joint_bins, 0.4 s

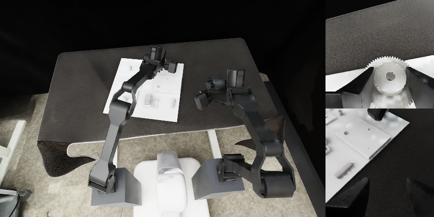R joints -4 67 44 -21 -22 -21, 331 -204 166, 68 34 -65, 45 -89 0, 38. L joints -25 151 124 -7 0 0, 627 -44 52, 74 -35 -57, -42 -91 0, 29. Camera -116 7 841, 49 -2 -87, -9 -100 -2

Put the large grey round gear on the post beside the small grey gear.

128 128 128 128 128 128 115 153 91 66 154 131 130 55
